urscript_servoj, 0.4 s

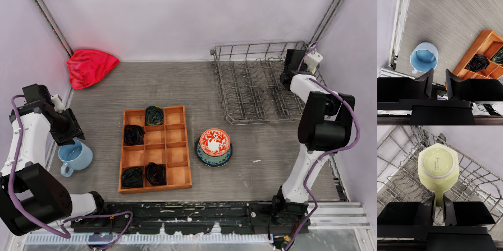R joints -8 117 84 -9 31 28, 512 -446 112, 56 -59 -58, -74 -67 -5, 13. L joints 23 77 61 -53 3 -6, 249 400 140, 34 9 -94, 49 -87 9, 30. Camera -114 -8 855, 50 1 -87, -1 -100 -2
servoj([-0.1423, 2.0368, 1.4632, -0.1657, 0.5346, 0.4818]) # right
rq_move(215) # right
servoj([0.4037, 1.3470, 1.0599, -0.9201, 0.0527, -0.1109]) # left
rq_move(163) # left

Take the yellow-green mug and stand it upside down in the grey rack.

servoj([-0.1487, 2.0546, 1.4373, -0.1493, 0.5636, 0.4661]) # right
rq_move(255) # right
servoj([0.4178, 1.3591, 1.0120, -0.8689, 0.0198, -0.1100]) # left
